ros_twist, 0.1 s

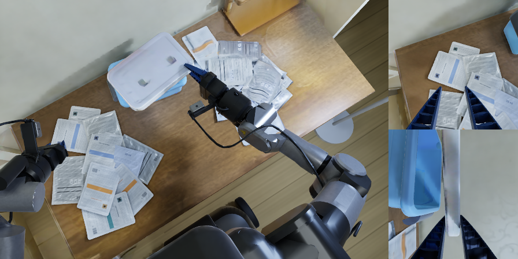R 522 -279 191, 95 29 -10, 10 2 99, 22. L 532 201 159, 54 -20 -82, -34 -94 0, 39. Camera 191 -97 1009, 18 -11 -98, -53 -85 0

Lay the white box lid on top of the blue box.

right_twist: {linear: {x: 0.028, y: 0.012, z: -0.110}, angular: {x: 0.01, y: 0.02, z: -0.02}}
right_gripper: {position: 0.000}
left_twist: {linear: {x: 0.000, y: 0.000, z: 0.000}, angular: {x: 0.00, y: 0.00, z: 0.00}}
left_gripper: {position: 0.040}
